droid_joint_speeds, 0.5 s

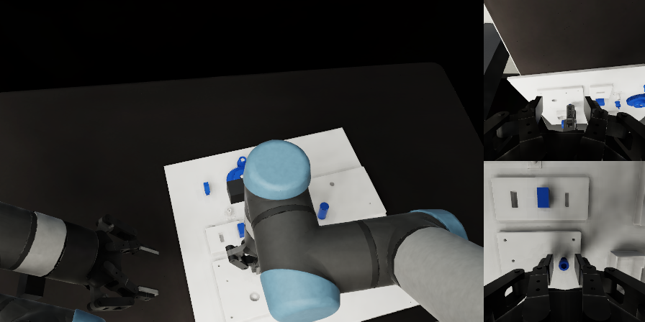R joints -172 -77 125 -139 -90 -6, 436 -56 43, 1 0 -100, 24 -97 0, 27. L joints -194 -81 139 -163 -130 -113, 402 130 98, 5 -67 -74, 100 7 0, 51. Camera 153 -10 755, 57 -1 -82, -2 -100 0

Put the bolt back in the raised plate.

[-0.01, 0.00, 0.01, 0.00, 0.00, -0.01, 0.71, 0.00, 0.00, 0.00, 0.00, 0.00, 0.00, 0.39]
